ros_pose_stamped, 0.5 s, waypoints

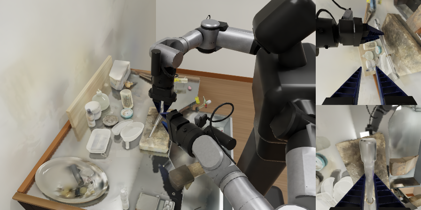R 425 -36 75, 1 1 -100, -99 14 -1, 19. L 396 90 169, 59 -73 -34, -24 25 -94, 35. Camera 293 670 777, 15 -72 -68, -98 -22 1
right_pose: {position: {x: 0.4251, y: -0.0363, z: 0.0754}, orientation: {x: -0.657, y: 0.754, z: 0.001, w: 0.007}}
right_gripper: {position: 0.0194}
left_pose: {position: {x: 0.3964, y: 0.0900, z: 0.1693}, orientation: {x: -0.284, y: 0.768, z: -0.544, w: 0.184}}
left_gripper: {position: 0.0353}

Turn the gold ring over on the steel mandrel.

right_pose: {position: {x: 0.4332, y: -0.0333, z: 0.0549}, orientation: {x: -0.726, y: 0.687, z: -0.004, w: -0.003}}
right_gripper: {position: 0.0000}
left_pose: {position: {x: 0.3963, y: 0.0898, z: 0.1692}, orientation: {x: -0.284, y: 0.768, z: -0.544, w: 0.185}}
left_gripper: {position: 0.0359}
